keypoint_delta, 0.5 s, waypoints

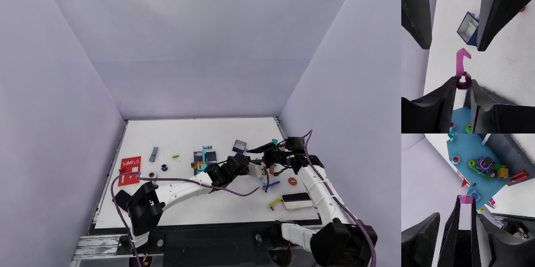R 233 649 372, -61 61 51, 18 73 -66, 46. L 178 672 370, 59 49 64, 17 70 -69, 20. Camera 878, 0 79 62, 100 0 0

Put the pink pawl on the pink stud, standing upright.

R488518509501507497499503492 L500500500498492508502508492
